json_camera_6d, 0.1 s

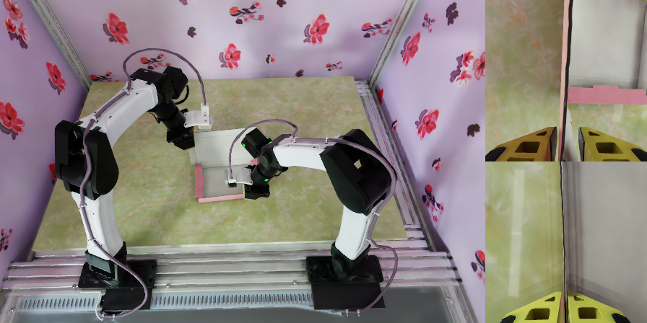R 12 103 913, -40 58 71, -11 -80 59, 1. L -152 -55 876, 33 54 78, 14 78 -60, 17. Camera 848, -1 -54 -84
{"right": {"position": [0.012, 0.103, 0.913], "rotation": [-0.911, -0.160, -0.380, -0.108, -0.797, 0.594], "gripper": 0.001}, "left": {"position": [-0.152, -0.055, 0.876], "rotation": [0.935, -0.304, -0.181, 0.138, 0.784, -0.605], "gripper": 0.017}}

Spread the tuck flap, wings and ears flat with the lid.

{"right": {"position": [0.011, 0.103, 0.912], "rotation": [-0.911, -0.160, -0.380, -0.108, -0.797, 0.594], "gripper": 0.000}, "left": {"position": [-0.155, -0.058, 0.875], "rotation": [0.933, -0.289, -0.213, 0.111, 0.798, -0.593], "gripper": 0.018}}
